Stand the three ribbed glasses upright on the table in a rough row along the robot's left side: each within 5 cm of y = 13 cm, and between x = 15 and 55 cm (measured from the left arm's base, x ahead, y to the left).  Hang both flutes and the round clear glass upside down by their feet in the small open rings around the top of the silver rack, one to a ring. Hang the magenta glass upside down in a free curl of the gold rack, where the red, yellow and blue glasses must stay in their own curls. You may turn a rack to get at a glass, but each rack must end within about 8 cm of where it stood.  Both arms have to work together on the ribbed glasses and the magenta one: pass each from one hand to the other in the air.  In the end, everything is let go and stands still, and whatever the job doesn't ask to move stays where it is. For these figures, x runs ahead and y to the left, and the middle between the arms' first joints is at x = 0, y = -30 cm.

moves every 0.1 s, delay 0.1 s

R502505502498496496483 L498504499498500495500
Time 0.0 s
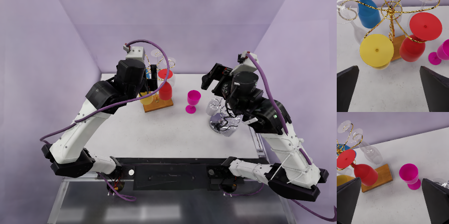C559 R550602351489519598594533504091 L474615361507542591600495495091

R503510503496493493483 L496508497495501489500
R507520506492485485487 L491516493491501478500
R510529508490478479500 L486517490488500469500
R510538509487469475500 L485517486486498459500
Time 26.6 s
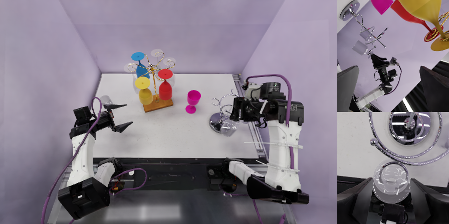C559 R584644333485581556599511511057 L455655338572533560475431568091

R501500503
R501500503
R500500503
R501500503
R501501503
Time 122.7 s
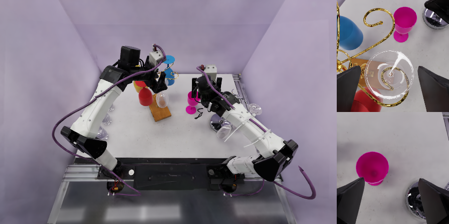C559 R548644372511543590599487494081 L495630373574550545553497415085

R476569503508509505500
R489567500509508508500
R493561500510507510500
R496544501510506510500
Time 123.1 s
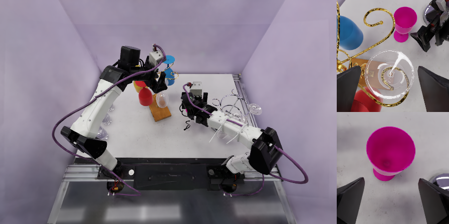C559 R541670370514543589599488491081 L495630373574550545553498415085

R496530503509505509500
R496511505508505507500
R498501504507504504500
R500498502504504501500
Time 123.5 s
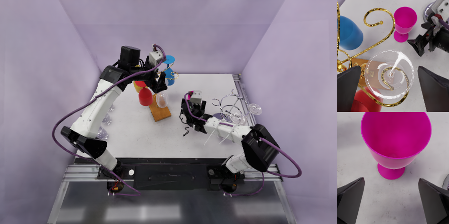C559 R540681370512539591599497488081 L495630373574550545553498415085

R502500499502503499500
R504502497501503498500
R504503497500503497500
R504503497500503497500
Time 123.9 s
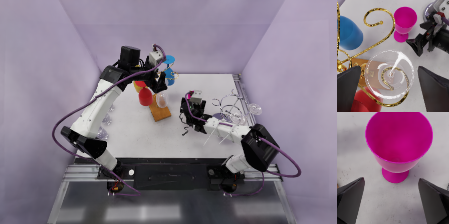C559 R539679371512536592599500487081 L495630373574550545553497415085

R504503498499502497500
R504503498
R503502499
R502502498
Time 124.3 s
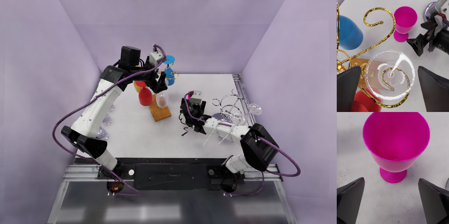C559 R539680371514535592599499485081 L496630373574550545553497415085

R502502499
R501502499
hold
hold
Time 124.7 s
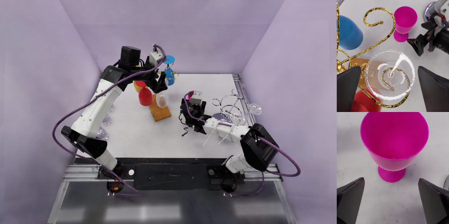C559 R540680370515536592599497485081 L496630373574550545553497415085

hold
hold
hold
R503504504500500500510 L500499499500500500473
R507509508500501500510 L500499499500500500473
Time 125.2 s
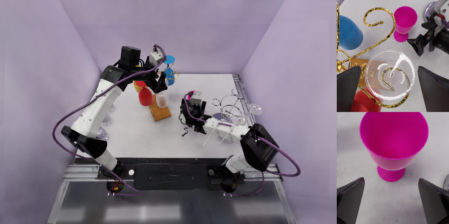C559 R540680370515536592599497485082 L496630373574550545553497415081

R507511512500500500508 L500499499500500500481
R506511515 L499499500501500500490
R504508517 L499494500500500500490
R501504518502498502500 L500489501500500500490
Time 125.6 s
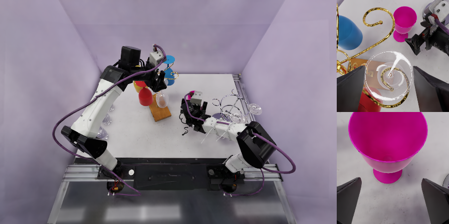C559 R542684372518537591598495483090 L496630373574550545553497415070

R499502518502497502500 L500484499
R498500518502497502500 L500482497
R498498518502497502500 L499485492
R497496518502497503500 L499488488
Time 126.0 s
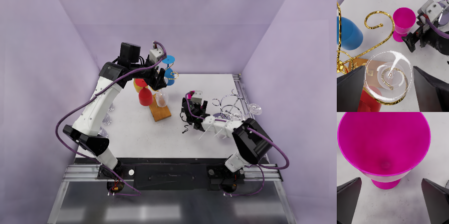C559 R544687376518538591598495482090 L496627372574551544553496415070

R497493519503497503500 L499492486
R496490521504497503500 L498491485
R495487522504497503500 L494490485503499498490
R494486523504497503500 L491490485502499498490
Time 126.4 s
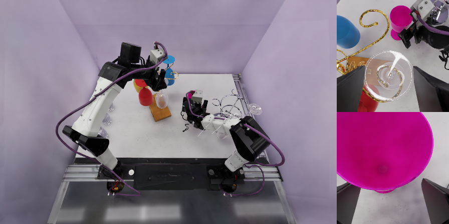C559 R545689379519539590598494482090 L496627369573553543552496415070

R494486522504497504500 L492492489
R495487522504497503500 L495492494502499498490
R495488518504497503500 L496496496
R494488514504497503500 L497497497
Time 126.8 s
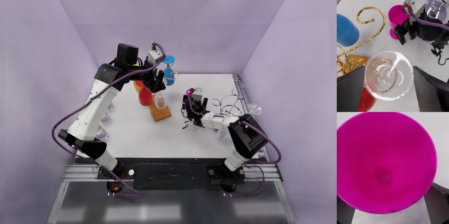C559 R545689382518539590598494482090 L495625367574552544553497415070

R494487512504497503500 L497497497
R494487511504497503500 L496497497
R494487511504497503500 L497496497
R494487511504497503500 L498494499
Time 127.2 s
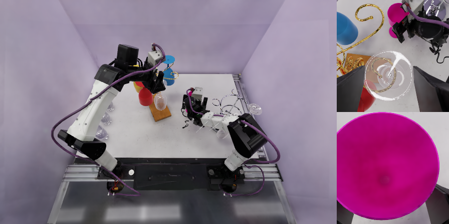C559 R545688383517539591598495483090 L494626366573552543553496415070

R495488510503498503500 L500494500
R496492506502498502500 L501496501
R498496503 L502498501
L502499501
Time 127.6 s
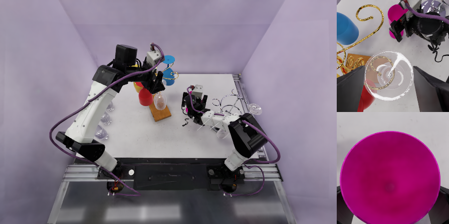C559 R544685385515536592599498485090 L494625366574551544553497415070

hold
hold
hold
hold
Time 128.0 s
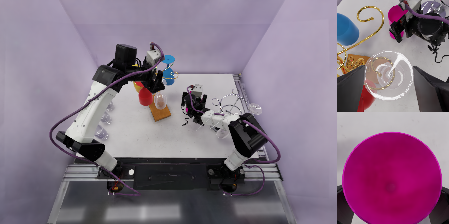C559 R543685385514536592599498486090 L494624366574550545553497415070

hold
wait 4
R501501499500501500476 L497501499500502499490
R501501499500501500476 L495501498499503497490
R501501499500501500482 L492500497499504495490
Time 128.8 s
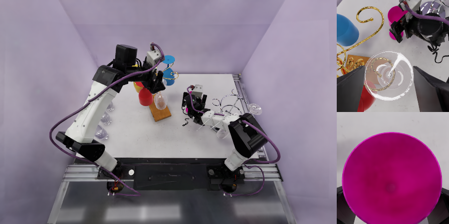C559 R543685385514536592599498486082 L494625366574550544553496415070

R501501499500501500487 L490497497500505494490
R500494499500500500487 L490493497502506493490
R500487500500500500487 L491492498503507493490
R500477500 L492492499504507493490
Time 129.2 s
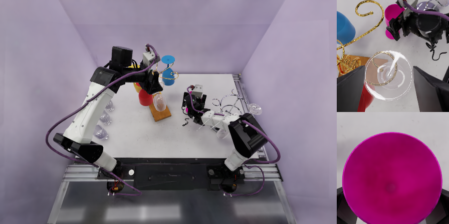C559 R543685385514537592599498486080 L491626366579547540550491414070

R500468500 L492494500503507494490
R500463500 L493494501504507494490
R500462501 L493493502504507494490
R500472500 L494494503504507493490
